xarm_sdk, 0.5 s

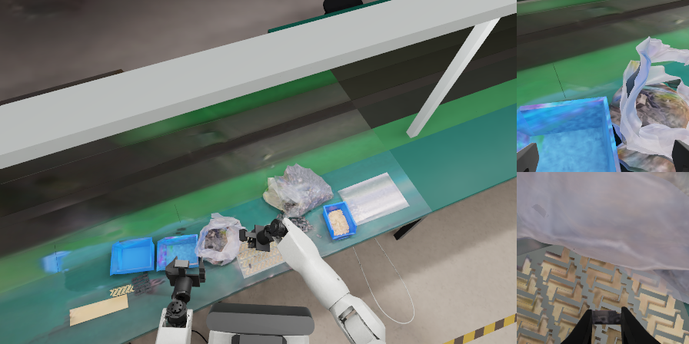R 520 49 33, -5 55 -83, 99 11 1, 20. L 406 264 173, 92 3 -38, 2 -100 -1, 89. Camera 78 9 1430, 49 2 -87, 6 -100 1
right.set_servo_cartesian([520.5, 49.3, 33.4, 179.4, -33.4, 96.7])
right.set_gripper_position(186)
left.set_servo_cartesian([405.7, 263.9, 173.5, -178.0, -67.5, -0.4])
left.set_gripper_position(843)

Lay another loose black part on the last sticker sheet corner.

right.set_servo_cartesian([516.4, 60.1, 20.2, 179.4, -33.9, 97.2])
right.set_gripper_position(288)
left.set_servo_cartesian([407.4, 263.3, 175.0, -178.7, -67.7, 0.1])
left.set_gripper_position(842)
